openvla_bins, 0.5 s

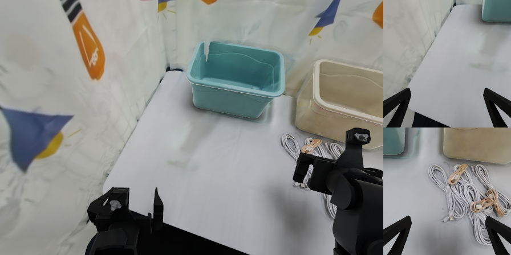R 319 97 414, 30 -9 95, 94 21 -27, 99. L -139 159 413, -7 -47 88, 99 5 11, 99. Base. Camera 557, 0 -50 -86

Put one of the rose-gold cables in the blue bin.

127 123 133 112 89 83 96 128 128 128 128 128 128 253 128 128 128
